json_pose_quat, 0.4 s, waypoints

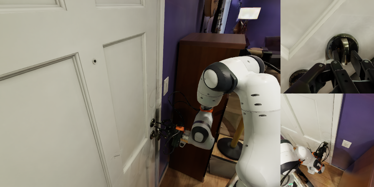R 553 -20 -75, 93 37 1, 26 -66 71, 27. Camera 24 517 609, 68 -53 -50, -63 -78 -4
{"arm": {"position": [0.553, -0.020, -0.075], "rotation": [0.144, 0.589, 0.386, 0.695], "gripper": 0.027}}

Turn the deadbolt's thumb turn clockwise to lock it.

{"arm": {"position": [0.560, -0.017, -0.071], "rotation": [0.158, 0.589, 0.392, 0.689], "gripper": 0.021}}
